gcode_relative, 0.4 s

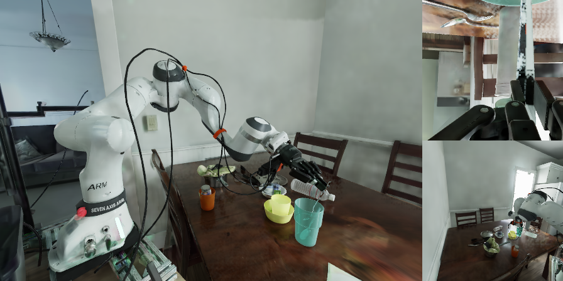R 481 -500 220, -19 -84 -50, 98 -22 -1, 16. Camera -115 -600 485, 70 69 -21, 70 -72 -3

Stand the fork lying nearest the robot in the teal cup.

G91 G1 X1.6 Y8.9 Z-32.3 A-1.6 B0.3 C-0.1 S0.0
